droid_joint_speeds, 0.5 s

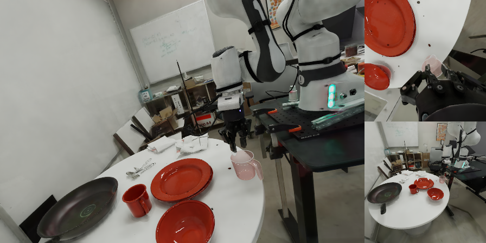R joints 17 22 -12 -164 -31 191 -83, 328 82 113, 7 4 -100, -85 -51 -8, 40. Camera 381 672 455, 18 -94 -30, -95 -9 -31

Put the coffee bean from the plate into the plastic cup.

[-0.81, 0.06, 0.63, 0.25, -0.20, -0.37, -0.75, 0.54]
